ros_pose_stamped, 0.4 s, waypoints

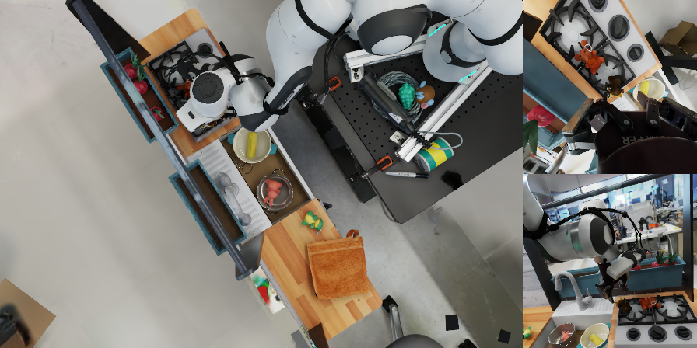R 628 -232 114, 7 -2 -100, -76 65 -7, 70. Camera 627 10 1473, -2 -1 -100, -84 55 1
pose: {position: {x: 0.6279, y: -0.2322, z: 0.1137}, orientation: {x: -0.420, y: 0.907, z: -0.024, w: 0.028}}
gripper: {position: 0.0695}

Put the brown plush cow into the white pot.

pose: {position: {x: 0.6411, y: -0.2428, z: 0.1061}, orientation: {x: -0.416, y: 0.909, z: -0.014, w: 0.026}}
gripper: {position: 0.0693}
